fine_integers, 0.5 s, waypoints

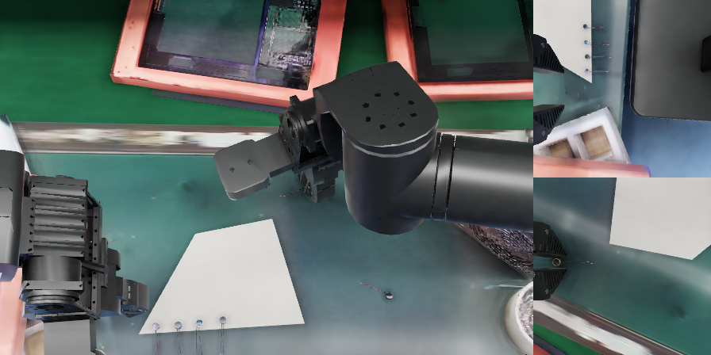R 430 -59 16, 0 0 -100, 91 40 1, 13. L 251 169 126, 0 0 -100, -7 100 0, 37. Camera 159 -3 869, 31 0 -95, 1 -100 0
42953,-5886,1648,17142,26306,94,1340,25070,16938,12596,-1107,31370,-4,3680

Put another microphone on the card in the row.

42872,-5917,3329,17136,26307,70,323,25074,16928,12572,-1109,31369,-10,3822
